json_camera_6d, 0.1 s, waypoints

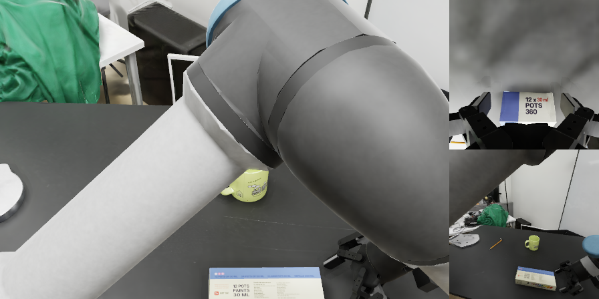R 200 253 877, -62 57 54, 2 70 -71, 85. Camera 821, 0 -71 -70
{"arm": {"position": [0.200, 0.253, 0.877], "rotation": [0.785, 0.427, 0.448, 0.025, 0.702, -0.712], "gripper": 0.085}}

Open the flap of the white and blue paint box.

{"arm": {"position": [0.195, 0.255, 0.875], "rotation": [0.785, 0.427, 0.450, 0.026, 0.701, -0.712], "gripper": 0.085}}
